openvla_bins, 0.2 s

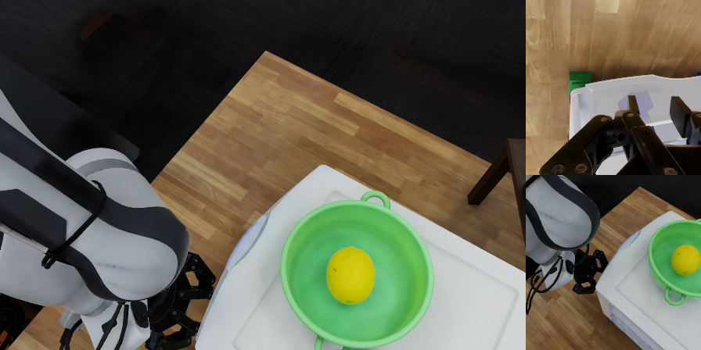R -73 201 746, 56 40 73, 34 -91 24, 37. Camera 873, 0 -48 -88

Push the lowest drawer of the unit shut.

132 130 127 128 129 128 109
